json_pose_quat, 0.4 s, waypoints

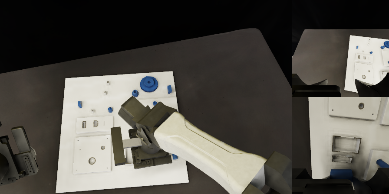R 313 -89 41, 1 10 -100, 100 -8 0, 56. L 336 251 209, 71 0 -70, -1 -100 -1, 74. Camera 146 -1 754, 44 -11 -89, -25 -97 -1
{"right": {"position": [0.313, -0.089, 0.041], "rotation": [0.033, -0.733, -0.679, -0.037], "gripper": 0.056}, "left": {"position": [0.336, 0.251, 0.209], "rotation": [0.003, -0.923, 0.009, -0.385], "gripper": 0.074}}

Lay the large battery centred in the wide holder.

{"right": {"position": [0.312, -0.089, 0.067], "rotation": [0.034, -0.733, -0.678, -0.036], "gripper": 0.050}}
